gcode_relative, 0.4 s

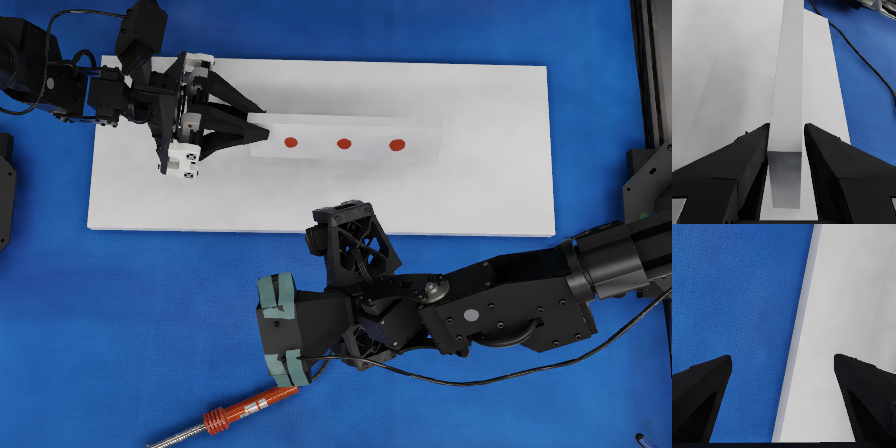R -79 6 126, 27 47 -84, 90 19 40, 56. L 89 73 101, -7 -98 -18, -91 -1 41, 16. Camera -164 6 786, 20 -3 -98, 2 -100 3

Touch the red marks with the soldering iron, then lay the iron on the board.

T1 G91 G1 X-51.6 Y21.8 Z-16.2 A-1.0 B9.3 C4.4 S43.1
T2 G91 G1 X0.2 Y5.3 Z-9.0 A0.2 B-10.8 C-0.2 S0.0
